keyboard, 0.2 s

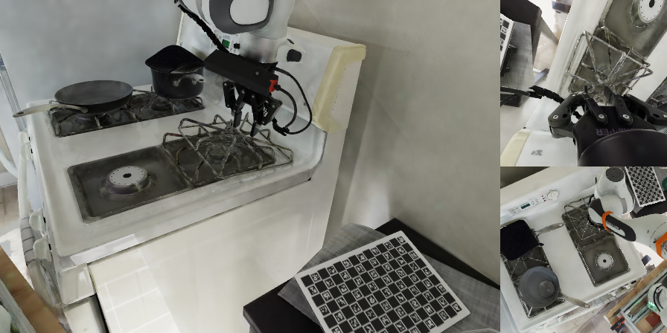R 2 319 681, -14 98 12, -84 -18 51, 45. Camera 410, 2 53 85, 100 -4 0

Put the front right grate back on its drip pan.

> f7 w1
